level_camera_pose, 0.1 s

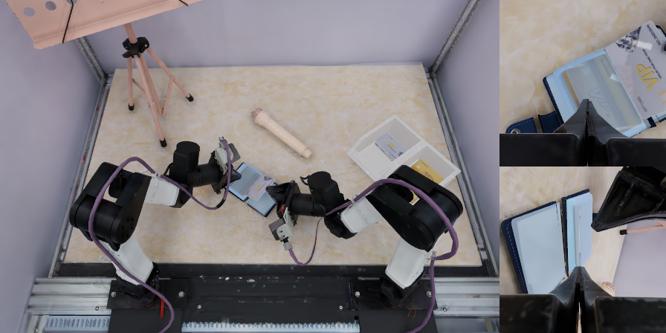R 25 913 426, -88 39 26, -32 -91 28, 1. L -67 924 485, 82 42 40, 44 -1 -90, 0. Camera 962, -3 87 48, 100 3 0
R506728356412539526468409528001 L483731371582542540544499410000

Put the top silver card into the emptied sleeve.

R506728356410536523470408524000 L483732372580543541546500411000
